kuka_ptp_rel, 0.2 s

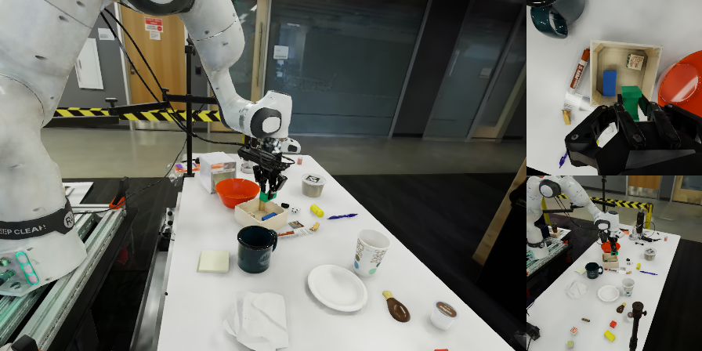R joints 12 31 15 -115 -13 145 -3, 536 275 105, -1 1 -100, -63 78 1, 30. Camera 355 -509 531, 18 90 -40, 98 -16 9

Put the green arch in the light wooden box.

PTP_REL {A1 1.62, A2 3.11, A3 -1.54, A4 0.40, A5 -0.79, A6 2.82, A7 1.68}
GRIP(0.0)
